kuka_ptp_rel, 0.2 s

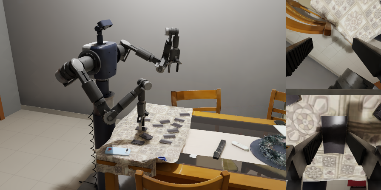R joints -55 88 51 -101 28 124 48, 370 -123 22, 0 1 -100, 3 -100 -1, 50. L joints -151 -78 116 -104 -65 148 -20, 462 382 309, -5 -1 -100, -67 -74 4, 75. Camera 950 -1673 869, -32 88 -34, 94 35 0

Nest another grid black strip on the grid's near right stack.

R: PTP_REL {A1 0.97, A2 -0.27, A3 -0.62, A4 0.06, A5 1.41, A6 0.06, A7 1.06}
R: GRIP(64.8)
